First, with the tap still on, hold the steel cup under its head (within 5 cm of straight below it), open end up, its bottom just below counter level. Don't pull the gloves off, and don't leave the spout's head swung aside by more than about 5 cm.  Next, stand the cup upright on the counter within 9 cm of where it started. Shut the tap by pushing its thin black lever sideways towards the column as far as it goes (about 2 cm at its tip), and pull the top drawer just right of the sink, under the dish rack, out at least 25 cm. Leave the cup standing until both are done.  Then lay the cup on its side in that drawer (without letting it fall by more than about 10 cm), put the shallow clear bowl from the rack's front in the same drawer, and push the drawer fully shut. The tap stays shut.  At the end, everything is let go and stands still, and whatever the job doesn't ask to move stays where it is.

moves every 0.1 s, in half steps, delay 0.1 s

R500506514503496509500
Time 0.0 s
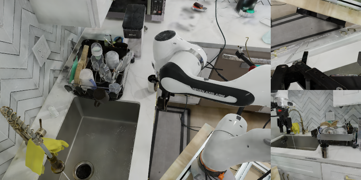C550 R537683381515599494453502412088e622615311

R499510528505494517500
R502522559512486535500
R507530585518480550500
R513536600524476561500
R516540604527474566500
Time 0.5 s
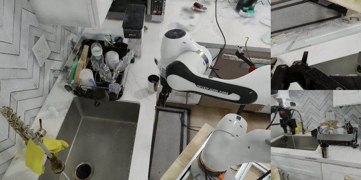C550 R535687393494600500460498408088e627618311

R516544615529476568500
R515548622530478570500
R515554637529486566500
R513556644526492561500
R509556648522500550500
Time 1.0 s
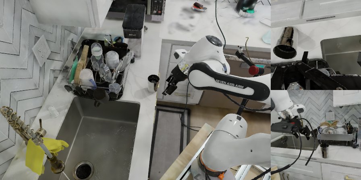C550 R538695419451586514470499405088e637624315

R502556649517506544500
R494548625513506531500
R496540605508506522500
R498520571506504511500
R500506545503502505500
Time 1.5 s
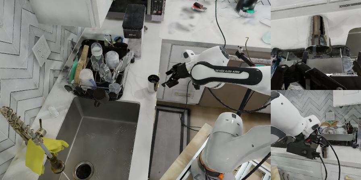C550 R538705440434572523466499406088e642623331

R502496525
R503494517
R502494513
R502496513
R500496510
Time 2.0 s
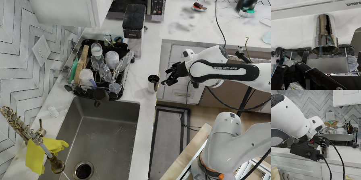C550 R538704442434571524466500406088e641622334

R501498506
R499500504
hold
hold
hold
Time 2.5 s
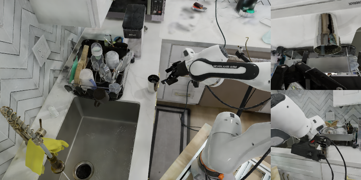C550 R538704443434571524466500406088e641622336

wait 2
R487514504
R476528508
R459552515
R446570519
R444572521
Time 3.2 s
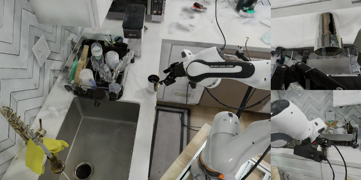C550 R533709445433570524466499406088e639621343

R446568521
R455552523
R464542520
R479524517
R490510510
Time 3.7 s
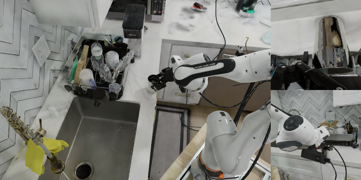C550 R524720447434571523466499406088e634620359

R499502506502500502460
R501498504502500502460
R502496502502500502460
R498494500502500502460
R496494499502500502460
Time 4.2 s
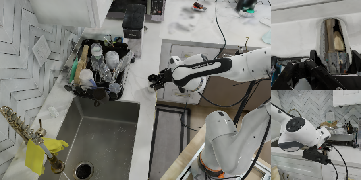C550 R525721449434571524466500406067e633620361

R496494497500498502460
R496494497500498502460
R496496497
R496496497
R496496497
R498498498
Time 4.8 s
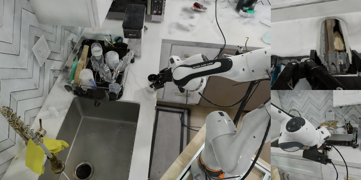C550 R524721449434571524466500406067e633620361

hold
hold
R505478495
R510456492
R496434467500498500490
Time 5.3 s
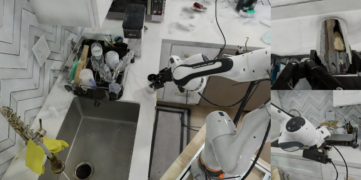C550 R524718448433570523468500405067e634620359

R484422442498498500490
R450440404498494500490
R425466373496492497490
R406488354496490497490
R401498349494490497490
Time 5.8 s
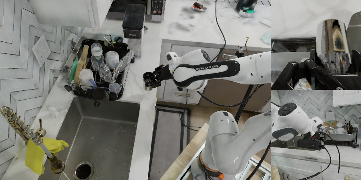C550 R512705432431569519475501403067e634618350

R400504352496492497490
R400506354496494497490
R398514354496494499490
R397522356496496497490
R399536356497498495490
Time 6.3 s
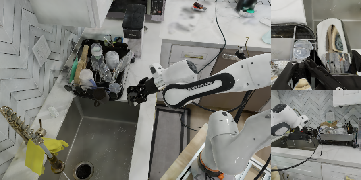C550 R491702404428569511485501401067e627614350

R401546359499500494490
R403556361499500494490
R404564363499502494490
R404570365499502494490
R402570367499502494490
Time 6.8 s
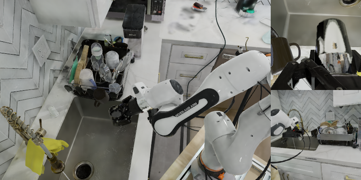C550 R472706375427569507490500400067e608608353

R397568368501504494490
R393566370501504494490
R391568369503504494490
R389570369503504494490
R387572368503504494490
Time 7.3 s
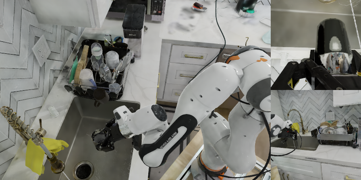C550 R454713347428569504494499400067e582604345

R387574368501502496490
R386572387
R386572409
R391568440502506498490
R395564459503506496490
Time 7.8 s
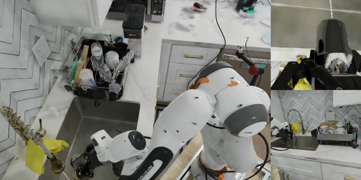C550 R435719325428570502496499400067e561609331

R409562474503506496490
R414554481503506496490
R439544491503504496490
R466542498501504496490
R487540504501504494490
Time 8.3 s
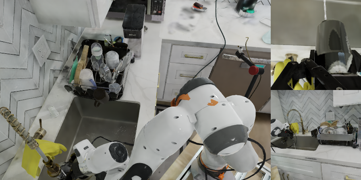C550 R421722320427569503495500400067e550615323

R501540506501504494490
R505538507501504494490
R507540507501502494490
R505534505501502494490
R503524505
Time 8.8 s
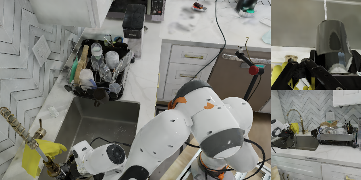C550 R421726320429570504494500400067e547616322

R500512502
hold
hold
R500496500
hold
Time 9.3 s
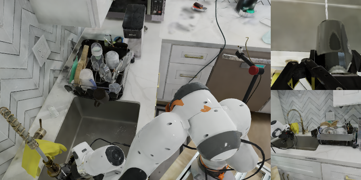C550 R421727320429571505494500400067e547617322

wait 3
R502498498
R503498496
R503498496
R524492504
R543488512
R575480525
R601472536
R621464562
R630458582
